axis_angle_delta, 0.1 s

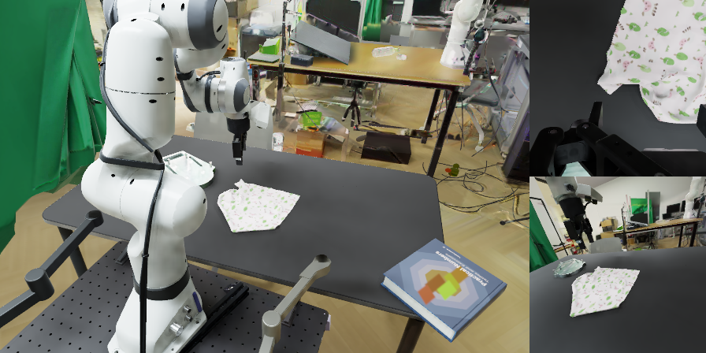R 555 77 150, 8 -1 -100, -95 -31 -7, 87. Camera -403 -414 778, 77 32 -55, 39 -92 0

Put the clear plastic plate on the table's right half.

position: 3.6 10.3 -1.3; rotation: 0.10 0.08 0.99 14.6
